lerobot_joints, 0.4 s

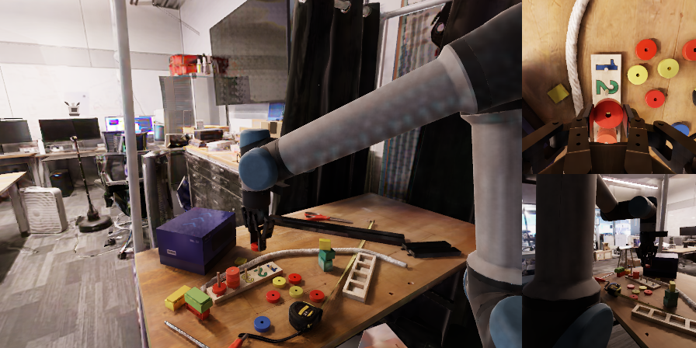R joints -341 -99 -106 -64 90 119, 538 42 117, 0 0 -100, -98 17 0, 33. Camera 48 473 471, 71 -66 -24, -68 -73 -3
{"j1.pos": -341.2, "j2.pos": -99.4, "j3.pos": -106.3, "j4.pos": -64.2, "j5.pos": 90.1, "j6.pos": 118.8, "grip.pos": 39}

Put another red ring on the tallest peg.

{"j1.pos": -331.9, "j2.pos": -104.3, "j3.pos": -100.4, "j4.pos": -65.2, "j5.pos": 90.1, "j6.pos": 127.7, "grip.pos": 0}
